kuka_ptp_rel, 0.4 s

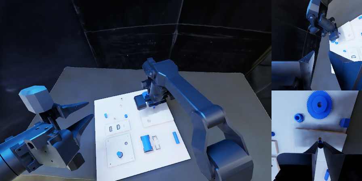R joints 22 137 123 -74 0 0, 440 -73 60, 4 2 -100, 37 -93 0, 9. L joints -17 51 53 -26 13 69, 286 122 303, 79 -47 -39, -53 -21 -82, 33. Camera 173 -18 561, 57 7 -82, 6 -100 -4

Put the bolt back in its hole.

R: PTP_REL {A1 0.06, A2 0.13, A3 0.00, A4 0.12, A5 -0.19, A6 -0.06}
R: GRIP(0.0)
L: GRIP(34.2)
